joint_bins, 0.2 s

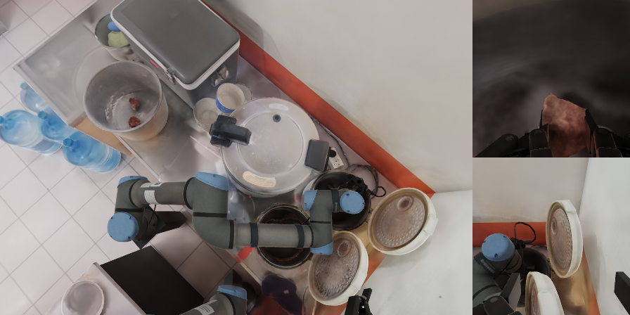R joints 43 -123 107 -122 -52 -31, 466 -377 569, 85 -2 -53, -1 -100 2, 87. L joints 43 -31 40 -113 -79 -51, 753 -239 101, 30 -5 -95, 7 -99 8, 33. Camera 365 30 1225, 15 15 -98, 71 -70 0

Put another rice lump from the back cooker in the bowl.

128 128 128 128 128 128 254 127 110 143 124 124 148 96
